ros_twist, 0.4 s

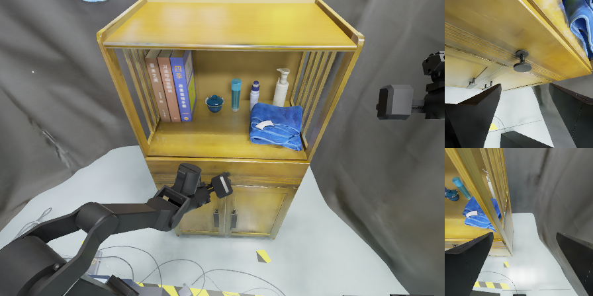R 347 -299 449, 77 1 -64, 1 -100 -1, 86. L 336 109 124, 66 -47 -59, 1 -77 63, 65. Camera -45 71 719, 69 3 -72, 4 -100 0

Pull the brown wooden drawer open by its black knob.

right_twist: {linear: {x: 0.000, y: 0.000, z: 0.000}, angular: {x: 0.00, y: 0.00, z: 0.00}}
right_gripper: {position: 0.086}
left_twist: {linear: {x: 0.054, y: -0.017, z: -0.028}, angular: {x: 0.01, y: 0.00, z: 0.00}}
left_gripper: {position: 0.065}
